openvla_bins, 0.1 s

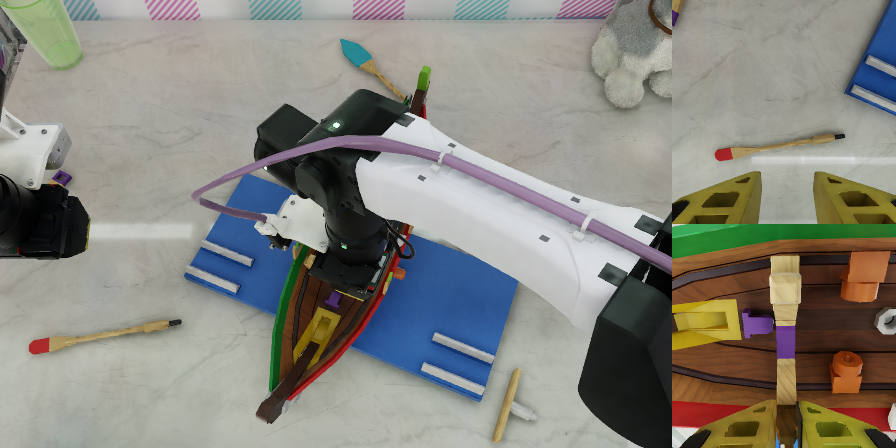R 28 59 650, 7 48 87, 40 -81 42, 9. L -287 14 595, 2 23 97, 100 0 -2, 26. Camera 714, -2 -46 -89

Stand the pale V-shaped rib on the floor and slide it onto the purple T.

127 128 129 129 127 128 0 128 128 128 128 128 128 72
